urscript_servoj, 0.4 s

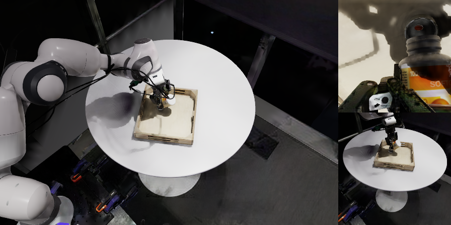R joints 33 46 -29 -94 3 131 87, 681 38 61, 2 -33 -94, 98 21 -5, 56. Camera 198 -454 1017, 40 38 -84, 69 -72 0
servoj([0.5782, 0.7948, -0.4988, -1.6408, 0.0514, 2.2822, 1.5162])
rq_move(92)

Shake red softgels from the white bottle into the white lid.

servoj([0.6006, 0.7737, -0.5167, -1.6758, 0.0136, 2.2972, 1.5562])
rq_move(210)
